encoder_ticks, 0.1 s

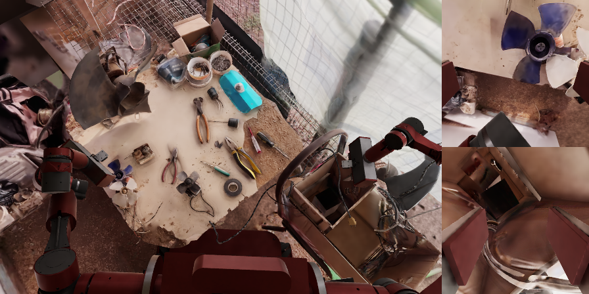R joints 17 47 -34 -90 109 65 -50, 432 -436 20, -2 11 -99, 100 -2 -2, 47. L joints -136 -66 115 -146 -76 146 -44, 364 438 145, 21 1 -98, -62 -77 -14, 92. Camera 43 43 1106, 40 0 -92, 4 -100 2
2243,2581,1661,1023,3291,2790,1474,47,501,1299,3359,392,1187,3712,1551,92

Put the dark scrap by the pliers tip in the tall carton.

2352,2605,1664,978,3286,2855,1544,47,504,1298,3362,389,1190,3712,1547,92
